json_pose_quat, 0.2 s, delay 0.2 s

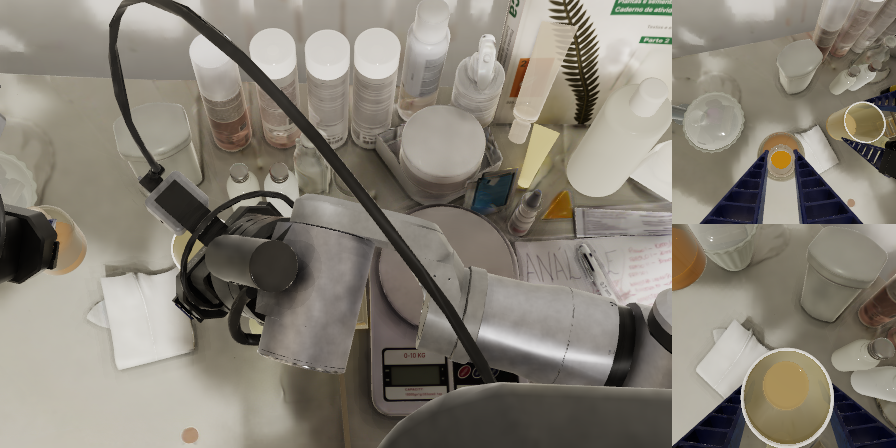R 390 197 92, 37 51 -77, 81 -59 0, 66. L 374 331 210, 55 -11 -83, -20 -98 -1, 26. Camera 114 51 865, 38 1 -93, 3 -100 0
{"right": {"position": [0.390, 0.197, 0.092], "rotation": [0.152, -0.839, -0.428, -0.300], "gripper": 0.066}, "left": {"position": [0.374, 0.331, 0.210], "rotation": [0.026, 0.950, -0.097, 0.294], "gripper": 0.026}}

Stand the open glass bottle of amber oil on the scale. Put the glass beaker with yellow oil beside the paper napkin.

{"right": {"position": [0.390, 0.197, 0.083], "rotation": [0.151, -0.839, -0.428, -0.300], "gripper": 0.025}, "left": {"position": [0.374, 0.332, 0.209], "rotation": [0.027, 0.951, -0.096, 0.293], "gripper": 0.000}}
